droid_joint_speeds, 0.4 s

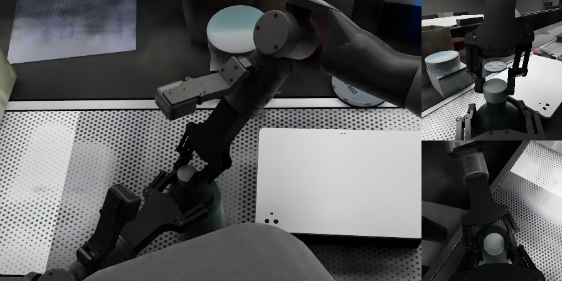R joints 73 39 -80 -81 35 15 69, 420 -24 207, -18 69 -70, 97 26 0, 30. L joints -4 31 31 -101 -26 2 -31, 421 -25 160, 46 -88 -9, -89 -46 -1, 63. Camera 4 -4 948, 52 -8 -85, -29 -95 -9

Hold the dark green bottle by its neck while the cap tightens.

[0.03, 0.19, -0.14, -0.30, 0.21, 0.19, -0.40, 1.00, 0.00, 0.00, 0.00, 0.00, 0.00, 0.00, 0.00, 0.68]
